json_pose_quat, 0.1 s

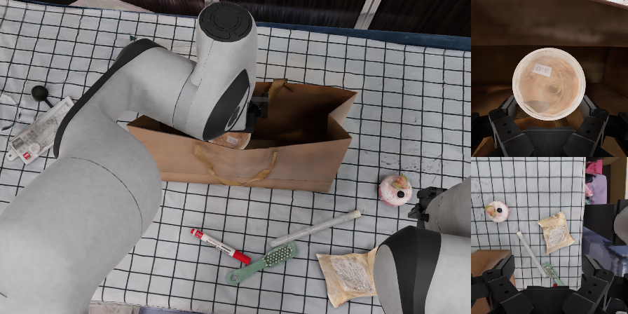R 320 -253 297, -4 2 -100, -100 2 4, 85. L 532 71 210, -2 0 -100, -6 100 0, 75. Camera 187 18 1095, 29 4 -96, 12 -99 0
{"right": {"position": [0.320, -0.253, 0.297], "rotation": [0.007, 0.699, -0.715, -0.018], "gripper": 0.085}, "left": {"position": [0.532, 0.071, 0.210], "rotation": [0.008, 0.032, -0.999, 0.002], "gripper": 0.075}}

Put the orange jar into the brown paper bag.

{"left": {"position": [0.527, 0.073, 0.177], "rotation": [0.001, 0.033, -0.999, 0.002], "gripper": 0.035}}
